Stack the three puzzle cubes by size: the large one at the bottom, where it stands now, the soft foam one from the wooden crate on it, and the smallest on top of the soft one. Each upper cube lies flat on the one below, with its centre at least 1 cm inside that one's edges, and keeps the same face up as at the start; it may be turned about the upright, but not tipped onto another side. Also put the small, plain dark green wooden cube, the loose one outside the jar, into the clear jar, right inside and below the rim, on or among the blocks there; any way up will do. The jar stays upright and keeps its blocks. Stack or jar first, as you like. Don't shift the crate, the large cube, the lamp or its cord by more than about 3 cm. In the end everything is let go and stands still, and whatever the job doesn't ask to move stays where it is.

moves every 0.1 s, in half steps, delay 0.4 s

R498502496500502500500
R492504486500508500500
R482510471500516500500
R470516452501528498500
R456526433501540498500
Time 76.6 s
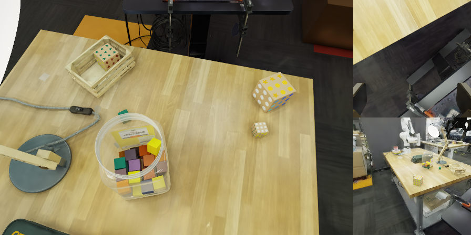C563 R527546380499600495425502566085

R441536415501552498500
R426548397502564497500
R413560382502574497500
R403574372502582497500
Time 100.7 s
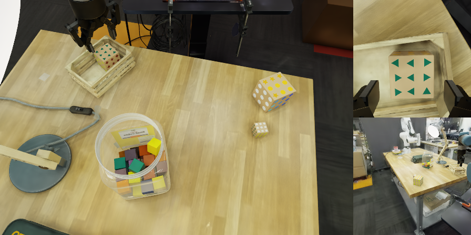C563 R450617364494600507572500569062

R497524501
R497532501500498500500
R497536501
R497536501
R499532502
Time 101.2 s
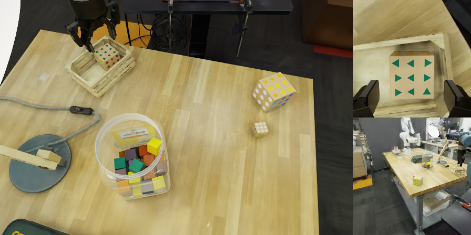C563 R450618364494600506572500570062

R499530502
R498528499
R498526496
R496526495
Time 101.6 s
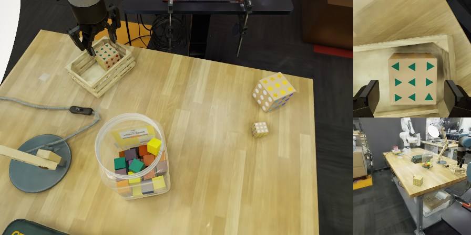C563 R449621364494600506571500570062

R494526494
R492526493
R493524492
R493520492
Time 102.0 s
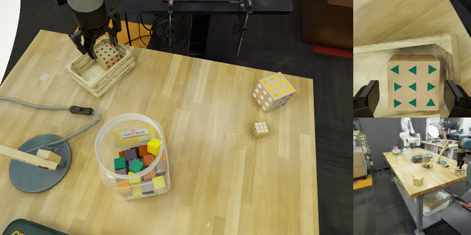C563 R449624364494600506571500570062

R493516492
R495510493499500502460
R495506493499500502460
R496504495499500502460
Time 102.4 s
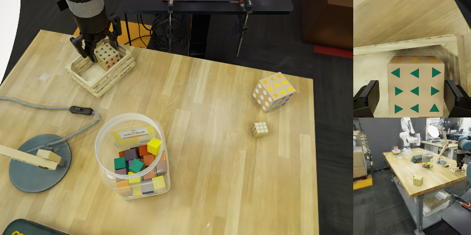C563 R449627363494600506571500570062

R498502496
R498502496500500500460
R499502497500500500460
R499502497500500500460
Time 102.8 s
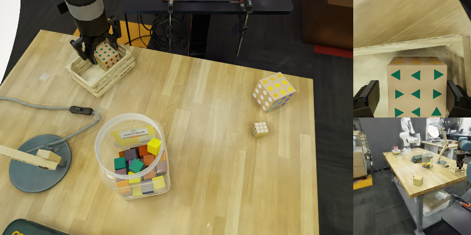C563 R448629363494600506571500570055

R501500498500500500460
hold
hold
hold
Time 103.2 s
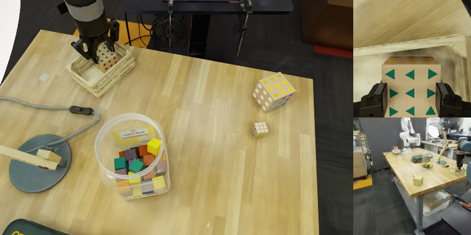C563 R448629362494600506571500570042

hold
R498480496
R495462493
R491426483
R488396477
R497368473
R507350472
R510378478
R509414484
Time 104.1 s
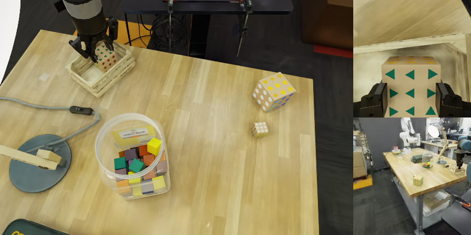C563 R447625361494600506571500570042

R507448492
R503472495
R501484498
R500490500
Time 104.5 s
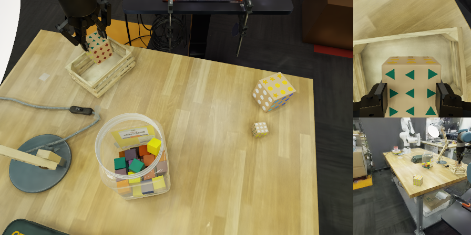C563 R448610358494600506571500570041

R500494500
R500496500
hold
hold
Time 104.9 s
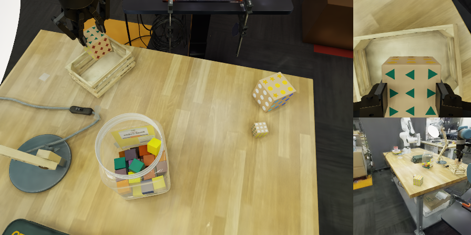C563 R448606357494600506571500570041

hold
hold
R505502496
R523502481500502500490
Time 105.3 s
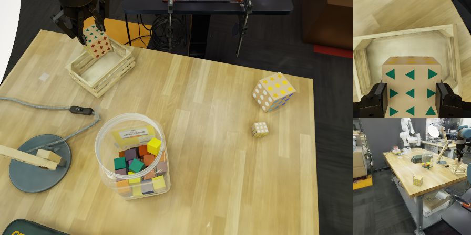C563 R448605357494600506571500570041

R551502460500506500490
R588502436500508500490
R629504413499512497490
R669506397499516497490
R704506388499520497490
R740506386499522497490
R694506414499518497490
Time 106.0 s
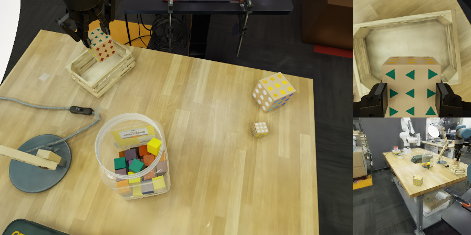C563 R454605353494600506572501569041

R715506422501518498490
R735508431501520498490
R767508438501522498490
R718508456501518498490
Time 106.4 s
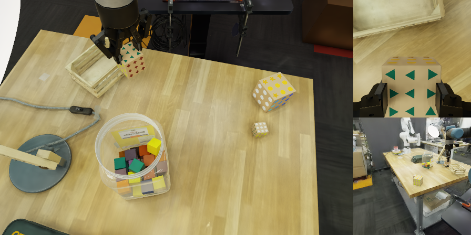C563 R476605340495600505577501563041

R732508467501518498490
R740506482503518499490
R756506494503520499490
R703506501503516499490
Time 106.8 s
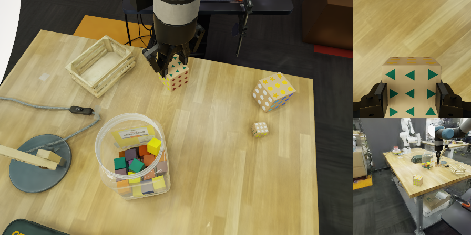C563 R503605331496600506582500557041

R699506512503516499490
R687506521502516501490
R678506528503514502490
R659506530503512502490
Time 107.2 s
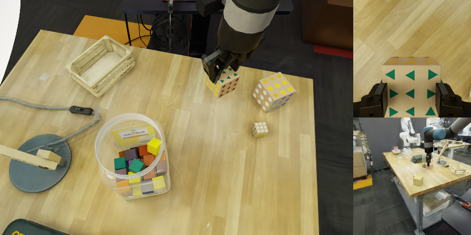C563 R532605327496600506587500550041

R621506527502510501490
R579506519503506499490
R547506511
R524506507
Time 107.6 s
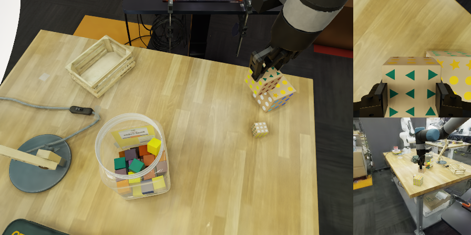C563 R555605329496600507590500544041

R511506504
R505506503
R503506502
R502504501
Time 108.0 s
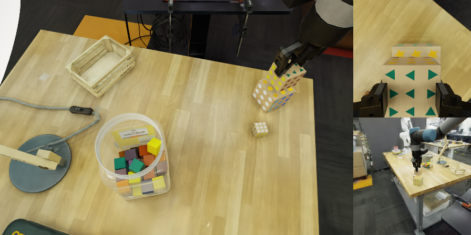C563 R566605331496600507591500542041

hold
hold
hold
hold
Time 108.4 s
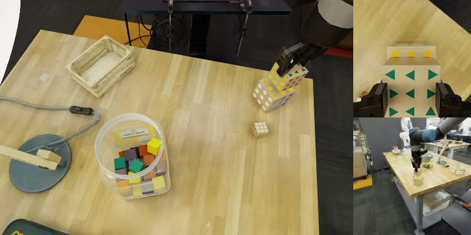C563 R567606332497600508591500541041

hold
R496510502
R496520507
R496528507
R497534505
R497532505
R496528502
R496522502
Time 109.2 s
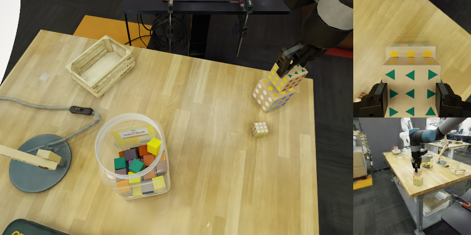C563 R568607332497600508591500541041

R496516502
R498512503500500500525
R498508503500500500525
R498506503500500500525
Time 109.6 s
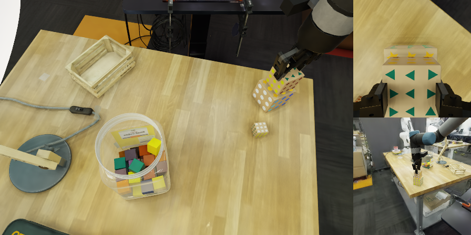C563 R567610332497600508591500541041

R499506502500500500525
R499504502500500500521
R499504502500500500506
hold
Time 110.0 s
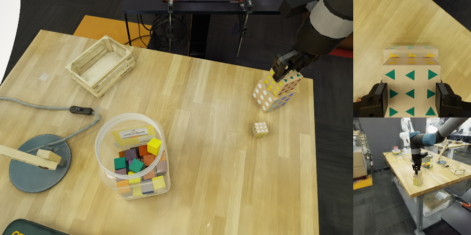C563 R567611332497600508591500541044

hold
hold
hold
hold
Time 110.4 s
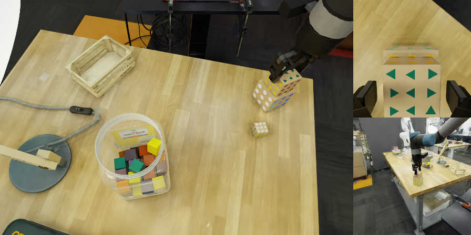C563 R567612333497600508591500542067

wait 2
R500482500
R500464500
R497432494500500500483
R495404485499500502483
R486384464499500502483
R477372445
R478396450
R483424462
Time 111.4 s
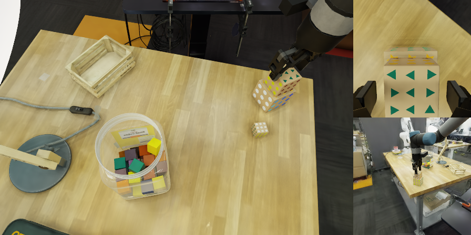C563 R567609333497600509591499541067

R491452476
R494472487
R497482494
R498488496
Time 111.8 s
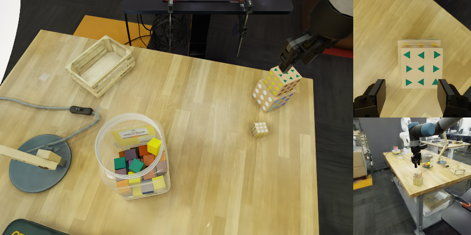C563 R565596328496600509591500541050

R499494497
hold
hold
R502504501
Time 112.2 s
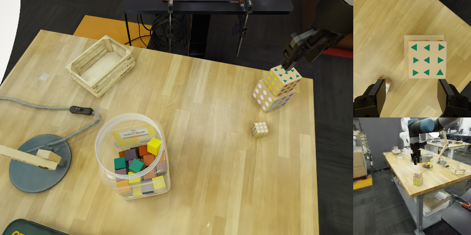C563 R564592326496600508591500541050

R501504503
R501504503
R501504503
R501504503
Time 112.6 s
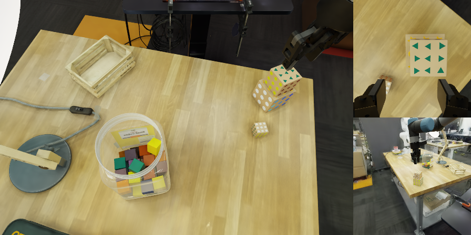C563 R564591326496600508591500541050

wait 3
R496518486498506499500
R486564452495520497500
R471626411490538497500
R455684383486554496500
R447710376486562496500
R450688395486556496500
R463636428490540497500
R477586456495524497500
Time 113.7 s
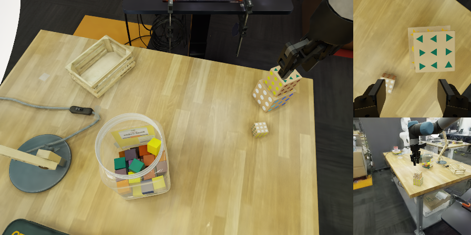C563 R563598321497600506594500535050

R486546476497514498500
R492524486498506499500
R496512491
R497506494
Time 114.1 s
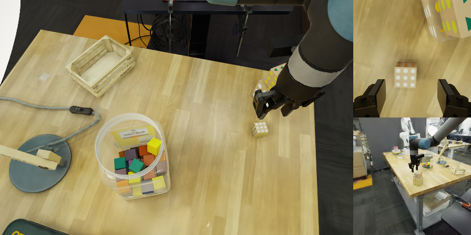C563 R557620309499600501599501513050

R498504496
hold
hold
hold
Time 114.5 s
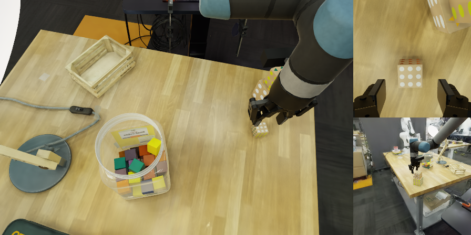C563 R556624307500600500600500509050

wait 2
R501510503
R500522504500496500500
R500532504
R500542504
R500548504
R500552504
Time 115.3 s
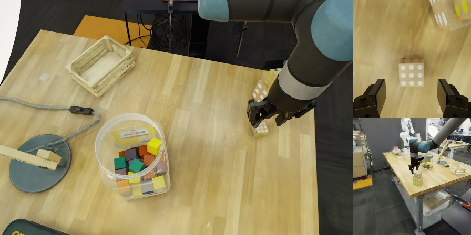C563 R556625306500600500600500509050

R500550504
R500544504
R500538504
R500528504
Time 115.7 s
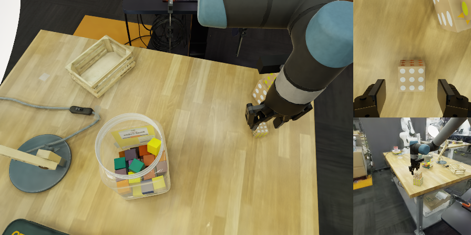C563 R556629306500600499599500510050

R500520504
R499514506503500499460
R499510506503500499460
R500506504503500499460
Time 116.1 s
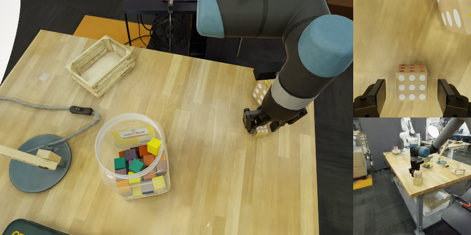C563 R556634306500600499599500511050

R500504504
R501500503500500500464
R501500503500500500472
R501500503500500500472
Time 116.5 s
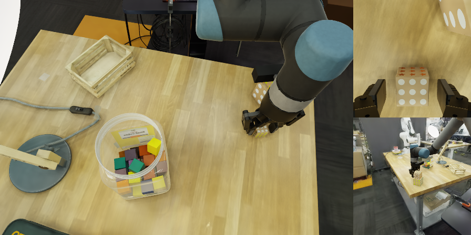C563 R556636306500600500599500510043

R501500503500500500472
hold
hold
hold
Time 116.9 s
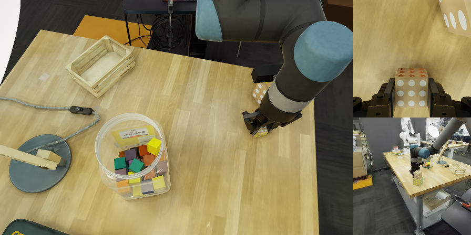C563 R556636306500600500599500511028

hold
R501478503
R501458503
R503420506500494500490
R506384510500490500490
R509354517500482500490
R512334523499476502490
R519324534497472501490
R516362528497478501490
R519360534497476501490
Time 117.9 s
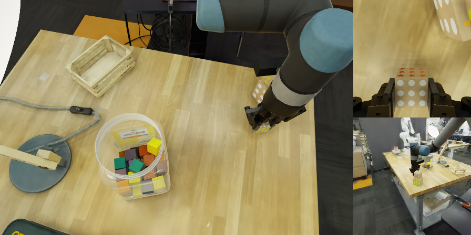C563 R556629308500600501599500512028

R520394537497480501490
R521418540497482501490
R521438540497486501490
R520454542500488500490
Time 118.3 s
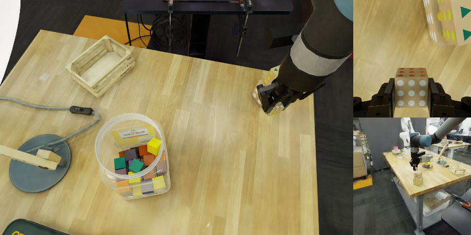C563 R557611311500600501598500522028

R520464542500490500490
R520468542500490500490
R521472540500490500490
R519476532497492501490
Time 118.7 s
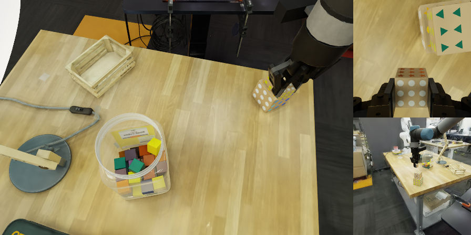C563 R559602316500600501596500529028

R517482531497492501490
R516488528497494501490
R514492527497494501490
R513494526
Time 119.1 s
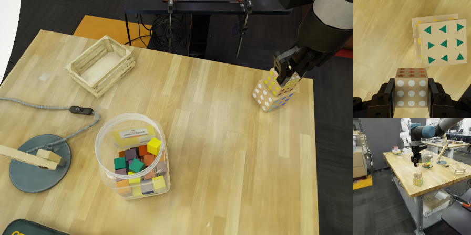C563 R561599321500600501594500533028

R514496524497494501490
R512496523
R511494520
R511494518500496500490
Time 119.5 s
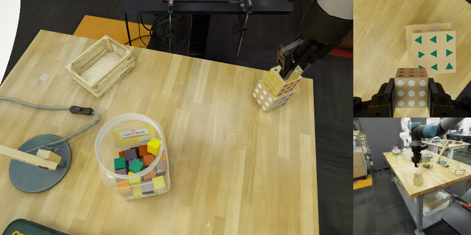C563 R563598324500600501593500535028

R509494517
R508494514500496500490
R508494514
R507494511
